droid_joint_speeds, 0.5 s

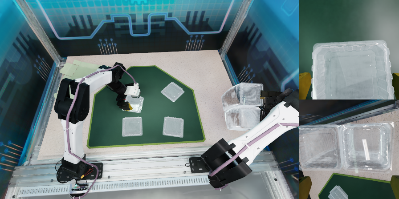R joints -61 60 75 -79 -16 45, 145 -467 257, 46 -24 -86, -86 14 -49, 92. L joints -23 122 91 -55 35 83, 348 59 51, -17 -54 -83, -96 29 0, 92. Camera -136 -6 824, 53 -3 -85, -6 -100 0

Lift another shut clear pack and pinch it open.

[0.16, -0.07, -0.08, 0.04, -0.09, -0.13, 0.00, 0.00, 0.01, 0.02, -0.02, 0.01, 0.00, 0.27]
